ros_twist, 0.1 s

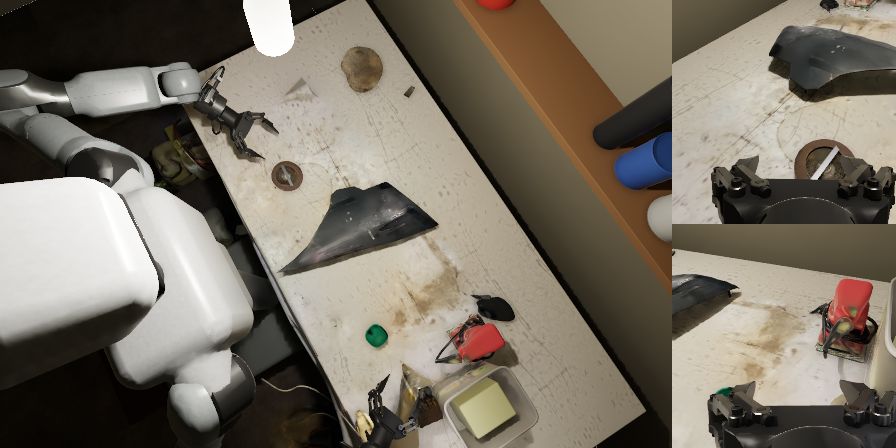R 290 -451 155, 73 32 -60, 39 -92 0, 89. L 304 312 116, 48 -62 -62, -82 -57 -6, 89. Camera 247 -180 1160, 10 17 -98, 87 -49 0

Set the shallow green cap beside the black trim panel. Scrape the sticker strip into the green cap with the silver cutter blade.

right_twist: {linear: {x: 0.000, y: 0.000, z: 0.000}, angular: {x: 0.00, y: 0.00, z: 0.00}}
right_gripper: {position: 0.089}
left_twist: {linear: {x: 0.002, y: -0.014, z: -0.040}, angular: {x: 0.03, y: 0.10, z: -0.92}}
left_gripper: {position: 0.089}
